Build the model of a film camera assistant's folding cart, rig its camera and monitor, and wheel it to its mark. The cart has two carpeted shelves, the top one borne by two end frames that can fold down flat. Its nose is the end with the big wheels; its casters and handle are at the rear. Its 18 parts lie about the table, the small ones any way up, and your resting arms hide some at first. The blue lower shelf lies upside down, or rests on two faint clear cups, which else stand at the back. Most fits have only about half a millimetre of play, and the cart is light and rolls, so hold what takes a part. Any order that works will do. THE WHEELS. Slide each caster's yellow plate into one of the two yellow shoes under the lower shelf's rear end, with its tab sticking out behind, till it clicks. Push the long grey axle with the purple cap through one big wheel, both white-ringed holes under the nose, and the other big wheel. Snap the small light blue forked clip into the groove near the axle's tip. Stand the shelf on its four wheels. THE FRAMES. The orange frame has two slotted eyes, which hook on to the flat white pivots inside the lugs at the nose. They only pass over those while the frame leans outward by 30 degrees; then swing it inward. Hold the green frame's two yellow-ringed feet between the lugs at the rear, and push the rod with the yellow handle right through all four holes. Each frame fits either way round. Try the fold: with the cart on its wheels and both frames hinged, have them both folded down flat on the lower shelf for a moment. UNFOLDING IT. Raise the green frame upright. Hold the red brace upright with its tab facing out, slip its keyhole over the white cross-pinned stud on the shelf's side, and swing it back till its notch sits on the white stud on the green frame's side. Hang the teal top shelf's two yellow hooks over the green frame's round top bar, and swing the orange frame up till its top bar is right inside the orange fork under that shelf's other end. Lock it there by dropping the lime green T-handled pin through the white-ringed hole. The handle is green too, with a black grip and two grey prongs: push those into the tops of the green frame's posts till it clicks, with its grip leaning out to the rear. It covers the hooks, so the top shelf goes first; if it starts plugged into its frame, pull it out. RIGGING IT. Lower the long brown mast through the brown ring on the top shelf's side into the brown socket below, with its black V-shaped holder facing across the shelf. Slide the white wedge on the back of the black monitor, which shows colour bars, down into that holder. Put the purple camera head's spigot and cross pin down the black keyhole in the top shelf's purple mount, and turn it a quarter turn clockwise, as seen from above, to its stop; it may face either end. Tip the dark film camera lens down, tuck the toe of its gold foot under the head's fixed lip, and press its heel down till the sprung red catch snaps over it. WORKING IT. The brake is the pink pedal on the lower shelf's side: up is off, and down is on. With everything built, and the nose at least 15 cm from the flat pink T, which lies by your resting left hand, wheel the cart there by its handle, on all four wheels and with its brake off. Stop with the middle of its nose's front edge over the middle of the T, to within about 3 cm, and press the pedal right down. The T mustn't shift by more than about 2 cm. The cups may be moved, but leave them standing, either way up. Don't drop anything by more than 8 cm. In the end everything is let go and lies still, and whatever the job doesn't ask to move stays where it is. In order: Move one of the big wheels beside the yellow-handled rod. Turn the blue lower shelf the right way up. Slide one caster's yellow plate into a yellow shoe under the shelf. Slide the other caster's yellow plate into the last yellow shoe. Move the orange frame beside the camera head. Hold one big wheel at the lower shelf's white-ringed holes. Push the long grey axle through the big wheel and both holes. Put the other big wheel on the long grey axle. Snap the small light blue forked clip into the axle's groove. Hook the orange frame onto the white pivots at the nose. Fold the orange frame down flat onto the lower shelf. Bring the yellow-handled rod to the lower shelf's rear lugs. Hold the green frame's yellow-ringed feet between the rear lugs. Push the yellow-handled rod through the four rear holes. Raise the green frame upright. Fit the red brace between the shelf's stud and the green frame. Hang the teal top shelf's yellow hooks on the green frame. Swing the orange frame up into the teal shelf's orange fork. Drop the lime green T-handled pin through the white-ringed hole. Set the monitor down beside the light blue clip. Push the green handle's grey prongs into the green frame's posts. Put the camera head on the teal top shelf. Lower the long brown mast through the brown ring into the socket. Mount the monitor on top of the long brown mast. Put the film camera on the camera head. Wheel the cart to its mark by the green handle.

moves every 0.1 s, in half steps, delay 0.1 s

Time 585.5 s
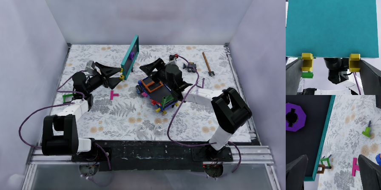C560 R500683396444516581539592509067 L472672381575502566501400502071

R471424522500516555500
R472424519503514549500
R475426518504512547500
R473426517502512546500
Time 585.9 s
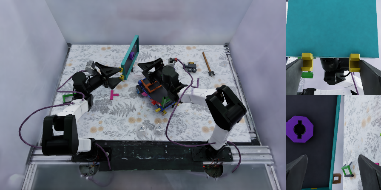C560 R497681398448511584522598501067 L472672381575502566501400502071

R474430515502512545500
R475434513502510540500
R480436511506508531500
R485440509509506524500
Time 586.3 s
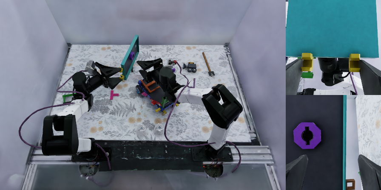C560 R495680399450508586508600495067 L472672381575502566501400502071

R489442506512504518500
R487444505513504514500
R488448503512502512500
R486450503512502512500
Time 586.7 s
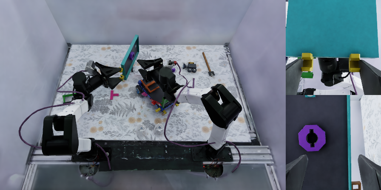C560 R495678400452506587505600496067 L472672381575502566501400502071

R488456502511500509500
R493468501508500508500
R497486501
hold
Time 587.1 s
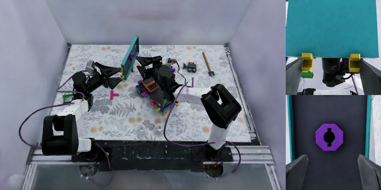C560 R494672400452499587500600501067 L472672381575502566501400502071

R500504500
R500506500
R500504500
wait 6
R491502511499502497500
R483500523499506497500
R483500523497506497500
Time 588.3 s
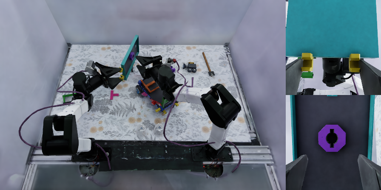C560 R493671401452499588499600501067 L472672381575502566501400502071

R485504524497506497500
R488508519495506496500
R489508521497504497500
R489510519497504497500
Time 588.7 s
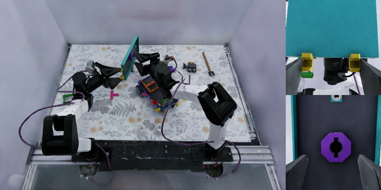C560 R490670405454499589499600501067 L472672381575502566501400502071

R491510516497504497500
R493510517497504497500
R493506517
R493506517
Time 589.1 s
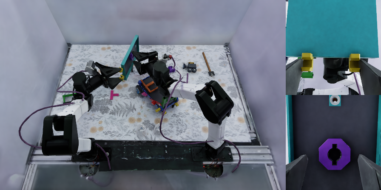C560 R489670407454499589499600501067 L472672381575502566501400502071

R497508512
R501508507
R505510504
R505508504
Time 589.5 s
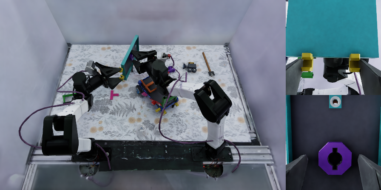C560 R488670408454499589500600501067 L472672381575502566501400502071

R505506504
R505506504
R505506504
R503504503
hold
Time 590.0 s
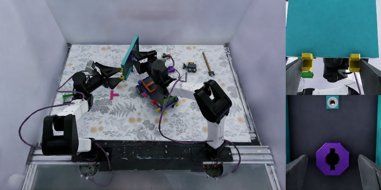C560 R488671408455500589500600500067 L472672381575502566501400502071

hold
hold
hold
R500498500500500500460
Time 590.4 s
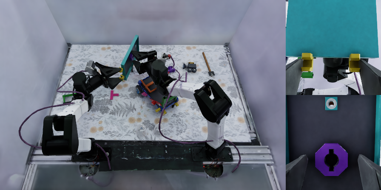C560 R488671408455501589501600500067 L472672381575502566501400502071

R500498500500500500460
R500500500500500500460
R500500500500500500460
R502500501500500500460
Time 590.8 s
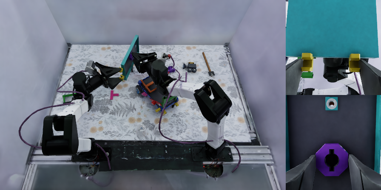C560 R488671408455501589501600500042 L472672381575502566501400502071

R500500500500500500460
hold
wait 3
L500500500502500501521
L500500500502500501521
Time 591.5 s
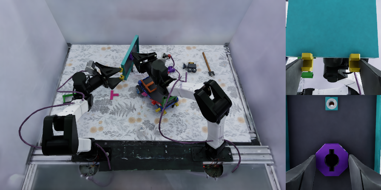C560 R488671408455501589501600500042 L472672381575502566501400502071

L500500500502500501520
R502492501
R501486498
R501484498
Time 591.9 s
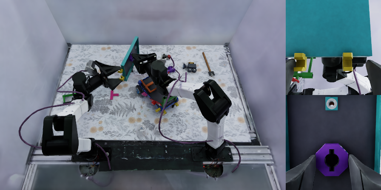C560 R488674409455503589502600497042 L472672381575501566501400501091

R501484498
R503484499
R501484498
R501484498
R501486498
R501488498
R501492498
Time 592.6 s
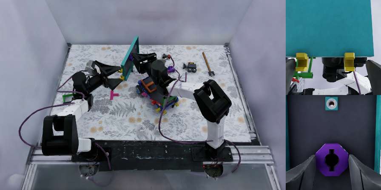C560 R488672409455502589501600499042 L472672381575501566501400501091

R501494498
R501496498
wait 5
L493502495
L485502489
L476502481
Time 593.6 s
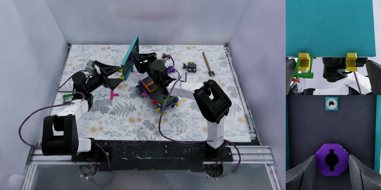C560 R488672409455501589501600499042 L472672381575502566501400501091

L469500471
L463498469
L466498468
R507498499501498492490 L478502475
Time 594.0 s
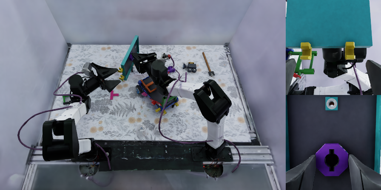C560 R488672409455501589501600499042 L467671377574500567501400499091

R512498498502498486490 L487506484494504499500
R523502497502496470490 L495508491492504499500
R531510494501494457490 L495508496492502499500
R541520496500494445490 L494508499494500499500
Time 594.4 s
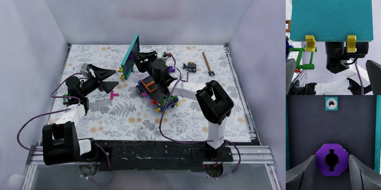C560 R490668408455501589507600503042 L467671376575500566501400499091

R545530496498492438490 L494506499
R544540493498490434490 L499510502500500504460
R541546491497488431490 L507512503505502509460
R541546491495486430490 L523520508515506520460
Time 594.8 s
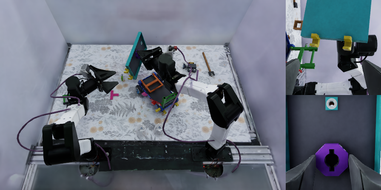C560 R498667407455510589532595506042 L466672376575502566502400500053

R541540491497484431490 L536526511523510527471
R543530492496482433490 L547534518528512536475
R546524489498480434490 L552532525535512541487
R547524488497478436490 L551526529540512543500
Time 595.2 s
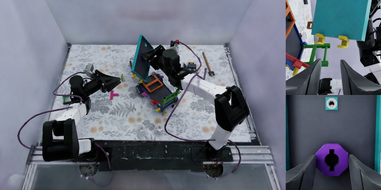C560 R504670407456522587557581508042 L472678376579507561515402491024

R548526486496478435490 L549526532544510545500
R548528486496476435490 L547530531542510544500
R549530487493474436490 L547532531542510544500
R553530484493472436490 L549532532542510544500
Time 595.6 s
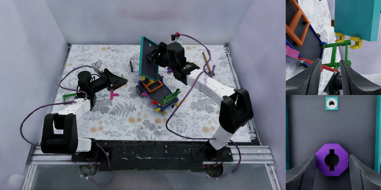C560 R511670406456533584576563515042 L480682378582512556533410472024

R555530483492470438490 L549532532544508545500
R557528479492468438490 L549532532544508545500
R555526478491464440490 L548532534544508545500
R558526477490462441490 L548532536544510545500
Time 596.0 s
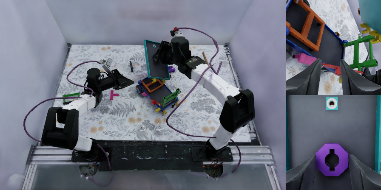C560 R519671405458545579588541524042 L489688380582520553548425454024

R558528477490462443490 L548532536542510544500
R558536477487460444490 L548532534542510544500
R558542477485458443490 L549532532542510544500
R556544476484456447490 L549532532544510545500
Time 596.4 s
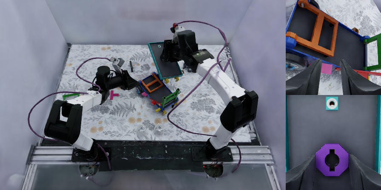C560 R528668403458554573591519538042 L496694382582527551557445438024

R554550480481456448490 L548530534544510545500
R543558482478462456490 L548530534542508544500
R530560480479468463490 L544526534539508541500
R519558482479476473490 L535518530532504531500
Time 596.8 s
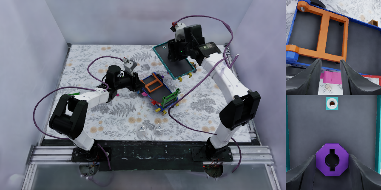C560 R536668402460562567586501551042 L504700384579535550561470426024

R509552484481482483490 L529512528529504528500
R504544491482488490490 L526508526525502522500
R500540496483492493490 L526502525523504518500
R499538497485494495490 L525502522520504515500
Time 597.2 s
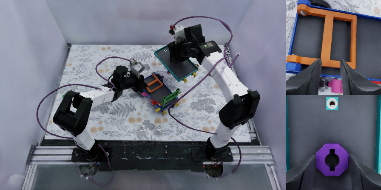C560 R537670401460566564583497555042 L507704386576540552561485422024

R497538497485494495490 L524500519518502514500
R497538497485496495490 L525498517516502513500
R499534497486496496490 L528498516517502512500
R502524496490498498490 L525496517515502511500
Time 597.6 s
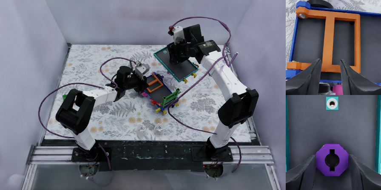C560 R537674401460570560582498557042 L509706386574542552560494420024

R502508496 L521494516512502507500
R501496498 L517490516509500504500
R498492499 L516486513508500501500
R498492499 L515486511507500499500
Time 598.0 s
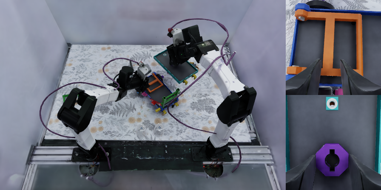C560 R537675400460571557582500557042 L510707387573543553559499419024

R500494500 L516488509
L516488509
L516488509
L511488509
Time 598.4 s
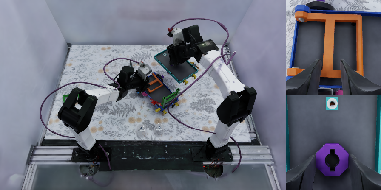C560 R537675400460571558582500557042 L511707387573543553559500419024

L506488507
L502492505
L501494503
hold
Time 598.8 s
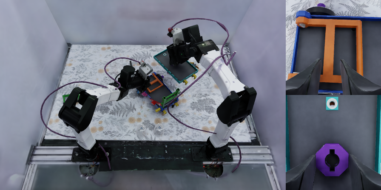C560 R537675400460571558582500557042 L512706388573541554559501419024

hold
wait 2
L506508507497502501500
L512514512497504501500
L512514512
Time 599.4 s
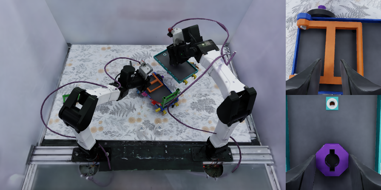C560 R537675400460571558582500557042 L513705390573541554559501419024

L510522507
L510520502
L511516505500506500500
L512512503
